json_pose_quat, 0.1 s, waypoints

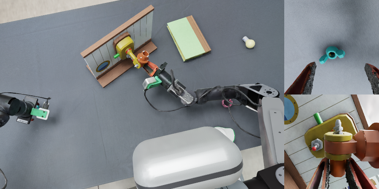R 520 -36 174, 81 58 9, 18 -39 91, 18. L 468 480 51, 10 4 -99, -87 49 -7, 60. Camera 164 69 1029, 26 -7 -96, -25 -97 0
{"right": {"position": [0.520, -0.036, 0.174], "rotation": [0.191, 0.431, 0.520, 0.713], "gripper": 0.018}, "left": {"position": [0.468, 0.480, 0.051], "rotation": [0.053, -0.507, 0.860, -0.009], "gripper": 0.060}}

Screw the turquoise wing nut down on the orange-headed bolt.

{"right": {"position": [0.520, -0.037, 0.174], "gripper": 0.000}, "left": {"position": [0.480, 0.477, 0.055], "rotation": [0.010, -0.697, 0.717, -0.015]}}
